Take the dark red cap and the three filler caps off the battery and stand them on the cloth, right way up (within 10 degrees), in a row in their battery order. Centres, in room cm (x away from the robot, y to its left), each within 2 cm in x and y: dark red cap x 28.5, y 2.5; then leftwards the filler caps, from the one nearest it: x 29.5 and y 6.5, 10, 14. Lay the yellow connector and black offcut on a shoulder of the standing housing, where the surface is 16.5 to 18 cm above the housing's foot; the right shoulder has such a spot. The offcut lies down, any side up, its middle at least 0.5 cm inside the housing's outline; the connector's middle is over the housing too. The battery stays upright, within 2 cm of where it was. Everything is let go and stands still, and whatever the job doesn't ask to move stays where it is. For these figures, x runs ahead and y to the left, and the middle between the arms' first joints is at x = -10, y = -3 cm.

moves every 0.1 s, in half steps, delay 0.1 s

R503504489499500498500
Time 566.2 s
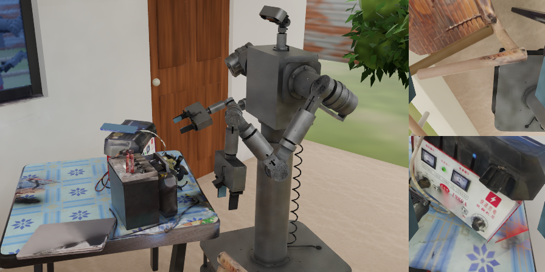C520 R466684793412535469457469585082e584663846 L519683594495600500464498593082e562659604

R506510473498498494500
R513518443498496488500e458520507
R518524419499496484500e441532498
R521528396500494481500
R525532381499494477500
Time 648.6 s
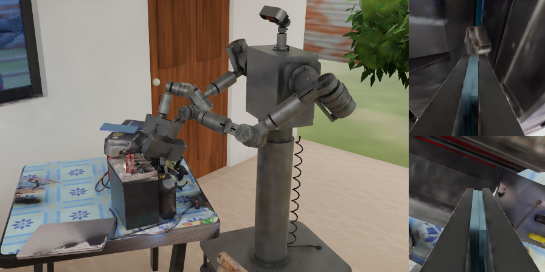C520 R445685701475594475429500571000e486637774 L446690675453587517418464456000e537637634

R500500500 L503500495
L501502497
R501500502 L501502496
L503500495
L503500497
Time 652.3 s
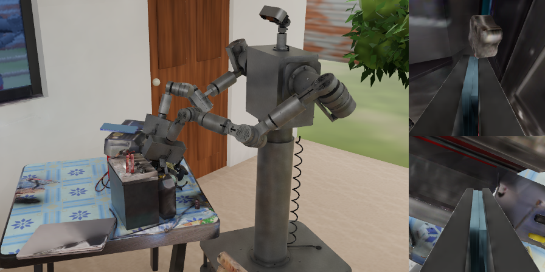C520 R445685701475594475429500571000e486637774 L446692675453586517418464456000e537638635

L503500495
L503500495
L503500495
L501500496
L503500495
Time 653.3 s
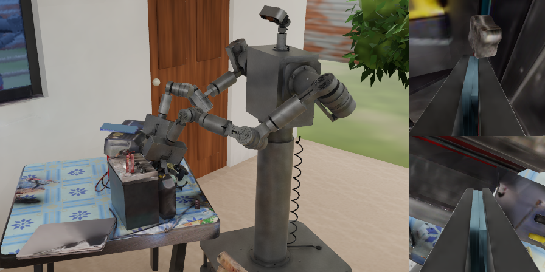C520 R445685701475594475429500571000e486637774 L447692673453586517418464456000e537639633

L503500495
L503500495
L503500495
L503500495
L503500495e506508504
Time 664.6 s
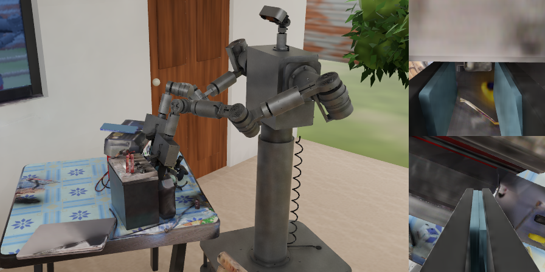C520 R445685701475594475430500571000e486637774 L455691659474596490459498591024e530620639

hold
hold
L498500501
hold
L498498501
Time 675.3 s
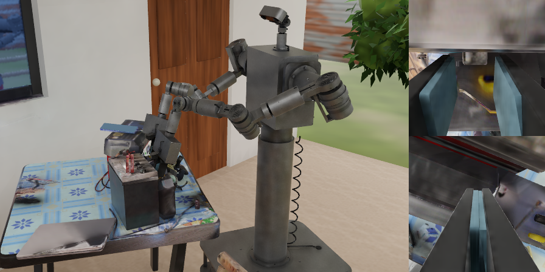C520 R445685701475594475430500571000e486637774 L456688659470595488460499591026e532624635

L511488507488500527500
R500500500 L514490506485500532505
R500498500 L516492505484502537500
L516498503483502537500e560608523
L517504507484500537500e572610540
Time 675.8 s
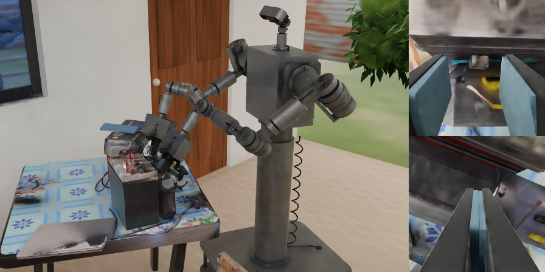C520 R445685701475594475430500571000e486637774 L458683659440576474460500592032e541644633

L518506509484500537500
L515508508484500537500
L511510507484500537500
R500502500 L508512504484500535500e572558527
L504512501484500535500
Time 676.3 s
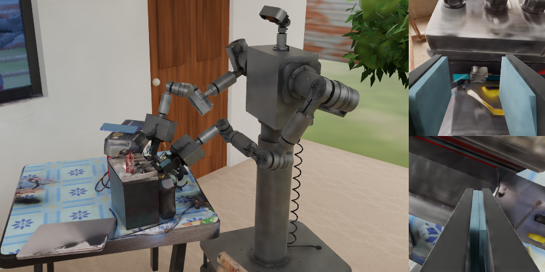C520 R445685701475594475430500571000e486637774 L460682661417543465461500592032e559665640

L504514499484500535500
L500512500486500528500
L500510500490500520500
L500506500492500513500e522512516
R500500500 L500506500496500508500e523512520
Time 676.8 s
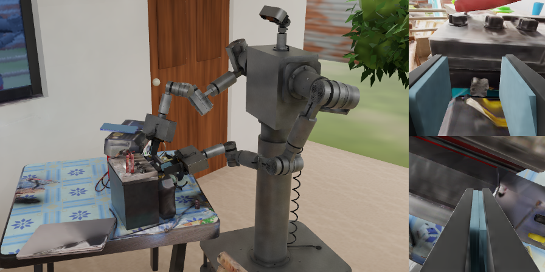C520 R445685701475594475430500571000e486637774 L459684661409517461460500592032e567671642

L502506499
R500500500
R501500502
R501498502
hold
R500500500 L496502499503500503500
L491504497508498504500
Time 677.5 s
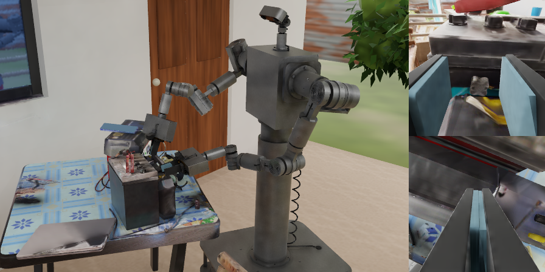C520 R445685701475594475430500571000e486637774 L459685661409515461460498592032e569672644

R500500500 L490504495508498504500
L491502497508500504500e516506518
R500502500 L492504496506500504500e519508519
L496508495507498502500
L494504496505500503500
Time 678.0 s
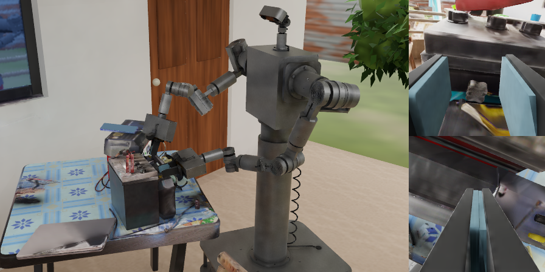C520 R445685701475594475430500571000e486637774 L457686659409515461460491591032e570673646

L494502496505500503500
L495502497505500503500
L495502497
L497502497e506500511
L497500499503498501495e506500513
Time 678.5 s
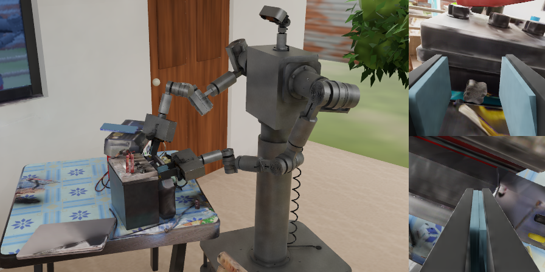C520 R445685701475594475430500571000e486637774 L455686659408514462460486591032e570672646

L497504499503498501495
L496502499
L496502499
L496502499503500501500
R500500500 L495500497
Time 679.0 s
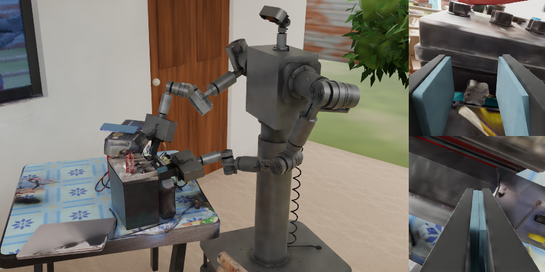C520 R445685701475594475430500571000e486637774 L455687659409514462460485590028e570672647

L495500497
L497502499
L497502499
L496502499
L496502499
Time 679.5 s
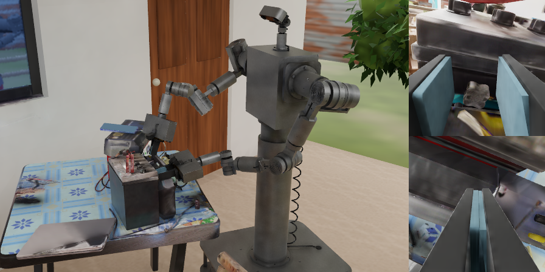C520 R445685701475594475430500571000e486637774 L454688658409514462460484590028e569672647

hold
hold
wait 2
L497500499
L497502499497500499500
R500502500 L498502501
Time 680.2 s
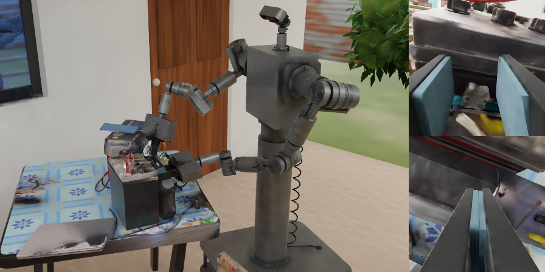C520 R445685701475594475430500571000e486637774 L453688658409514462460485590028e569671647

L496502499497500499500
L496504499497500499500
L497504499497502499500
hold
hold
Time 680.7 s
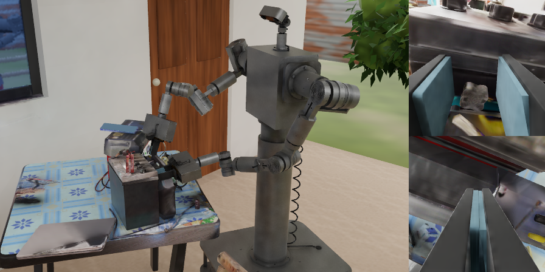C520 R445685701475594475430500571000e486637774 L453688658408514462461487591028e568671647

hold
R501500502
L498500501500500500495
L498500501500500500495
hold
L497502499
hold
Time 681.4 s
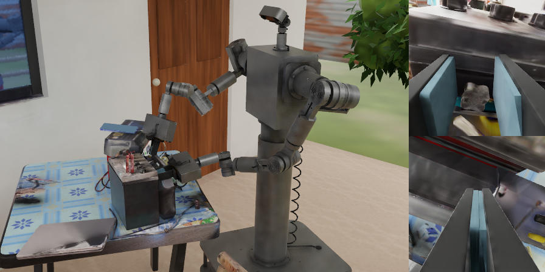C520 R445685701475594475430500571000e486637774 L452689658408514462461488591024e568671647

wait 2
R500500500
R500502500
hold
L500502500499500498500
hold
R500500500 L498502501501500496500
L498502501500500494500
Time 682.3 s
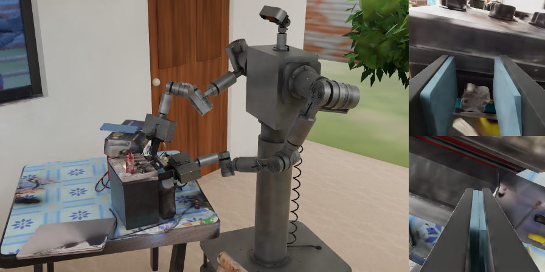C520 R445685701475594475430500571000e486637774 L452689658409515462460489591024e567671647

L500502500501500496500
R500500500 L500502500501500496500
R500498500
hold
hold
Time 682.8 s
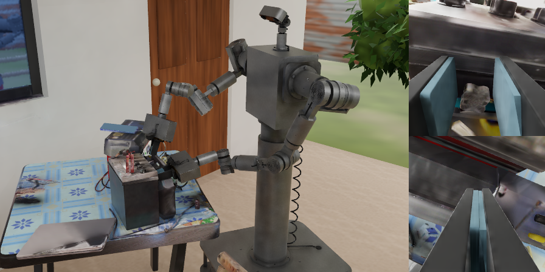C520 R445685701475594475430500571000e486637774 L452689658409518462460489591024e568671647

hold
hold
R500500500 L500502500499500498500
L500502500499500496500
R500502500 L500502500
hold
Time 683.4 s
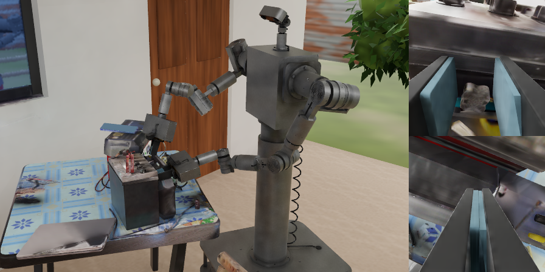C520 R445685701475594475430500571000e486637774 L452689658409519462460490591024e567671647

L500502500499500496500
hold
hold
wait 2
L500502500500504500500
L500502500503506501500
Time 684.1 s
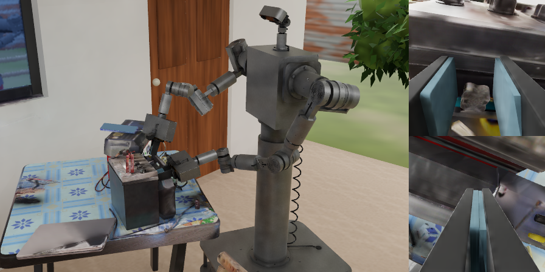C520 R445685701475594475430500571000e486637774 L451689658409519463461491592024e568671647

L499500498503506501494
L499500498503506501494
L500500500502504499494
L500500500499502498495
hold
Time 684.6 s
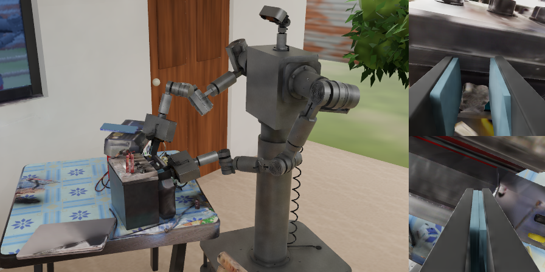C520 R445685701475594475430500571000e486637774 L452689658408519466464488592018e569672644

hold
hold
L501500502500502500504
hold
hold
R500500500
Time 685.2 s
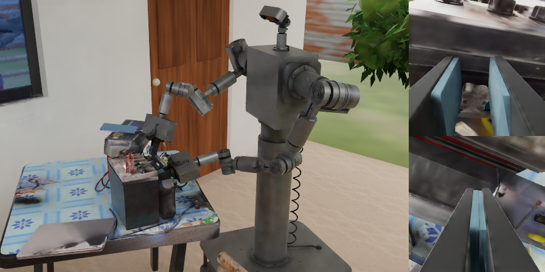C520 R445685701475594475430500571000e486637774 L452689658408520467464488593017e569672644

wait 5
L501496502
L503494501
L503492501
L503492501
L505492503
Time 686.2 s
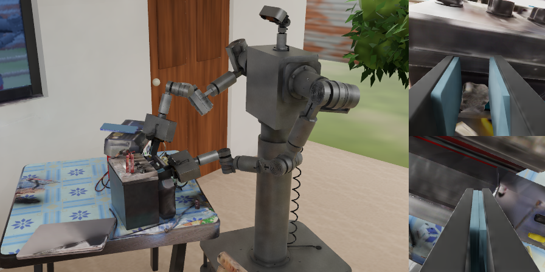C520 R445685701475594475430500571000e486637774 L452688658408520467464488593017e570672644

L505492503
L503494501
hold
hold
hold
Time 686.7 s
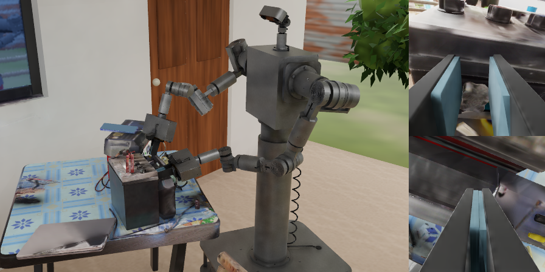C520 R445685701475594475430500571000e486637775 L453687658408520467464488593017e571673645

R503488503 L503492501
R506474504 L507484502
R509456514499500503500 L512480505
R512442525497502505500 L516478505500504500500
R513468548494506513514 L533482506499514498500
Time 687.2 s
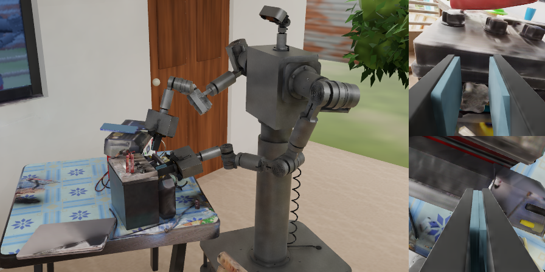C520 R448677705474593475430500571000e486640780 L455683658407520468465488593017e575675642

R516494568488510521510 L549488507499520496500
R522518596485514526515 L561496508498528494500
R527526611483516531510 L570498509498534494500
R528532619482516529516 L575516503498538494500e590522427
R530534619482516529512 L573530499496544495500e592512414
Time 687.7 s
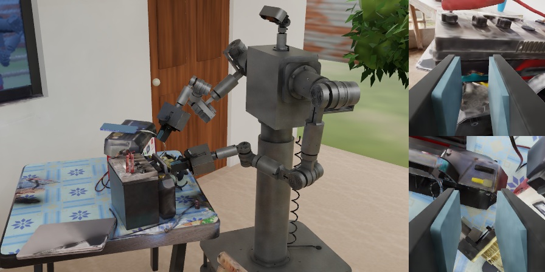C520 R452678731446578467442494581030e494658805 L472682662403524497494491599017e590680626

R530534620482516529516e602576641 L570544494498546494500
R533534622483512526512e622558650 L565550492499548496500
R535536621486512521518 L558560490495544497500
R534536624486512521514 L551564488495538497500e550478440
R532532620486510521516 L539566490497528499500e549496488
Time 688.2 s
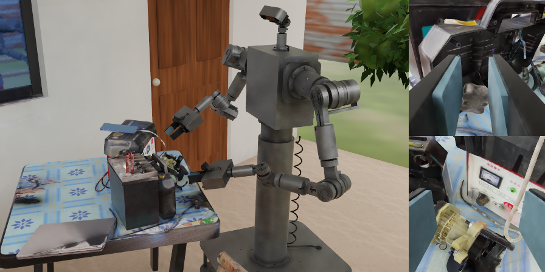C520 R460684762423553463455496589060e522668844 L489696661411528538537493593016e606678605

R534534619489508518512e630436641 L529568493500522500500
R527530598492506513512e608438600 L520572498501516502500
R524526581495506510508 L514570498501510502500
R515516552496504508505 L509558501503506501500
R510512530499502503500 L504548501503504501500
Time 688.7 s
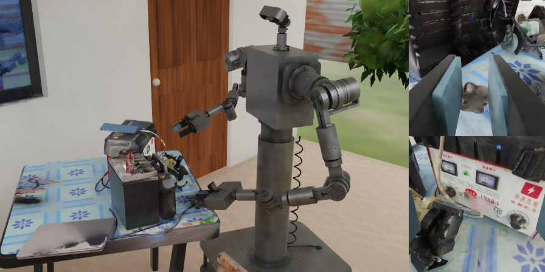C520 R466690785415539463460499592081e545656871 L494715661418526550551494586016e614680612

R505504515 L502540499
R501502504 L501536497
L500526500
Re514502498 L498516501e493502504
Re514502498 L500506500e495500497
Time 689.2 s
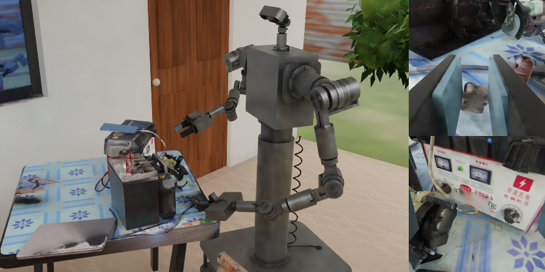C520 R466690787415538463460499592082e547654873 L494723661418526551551492586016e614682619

hold
hold
hold
hold
L498510501
L500522500
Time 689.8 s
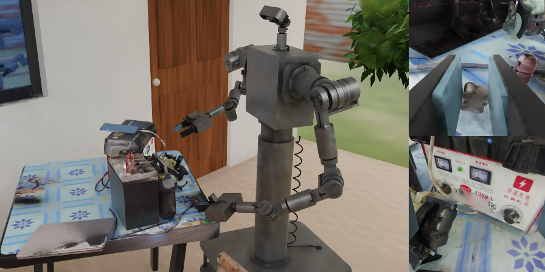C520 R466690787415538464461500592082e548654873 L495725661418526552552493585016e613682620

L500520500
L500516500
L498506501
hold
L500500500500502500520
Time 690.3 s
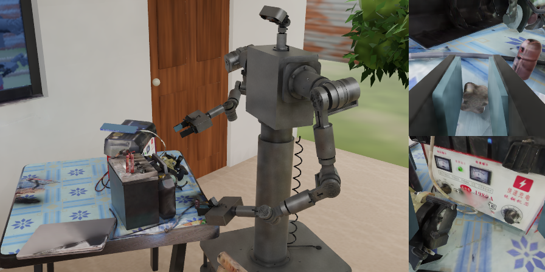C520 R466690787415538464461500592082e548654873 L495728661418525552551492585016e612682622

L500500500500502500520
L500500500500500500508
hold
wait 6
L500498500494500496500
L500496500490500489500
